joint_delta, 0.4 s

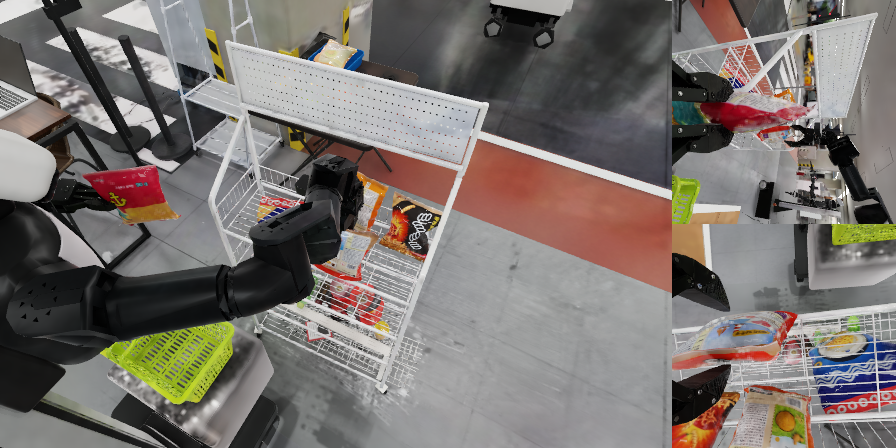R joints -110 -56 126 -86 -22 26 61, 521 -393 178, 7 0 -100, 100 -3 7, 70. L joints 44 26 31 -136 30 11 -59, 303 191 272, 53 -83 -18, -84 -53 -3, 16. Camera -28 -662 1043, 54 29 -79, 47 -88 0

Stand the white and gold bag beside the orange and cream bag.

R474469508446509525506485 L500500500500500500500484
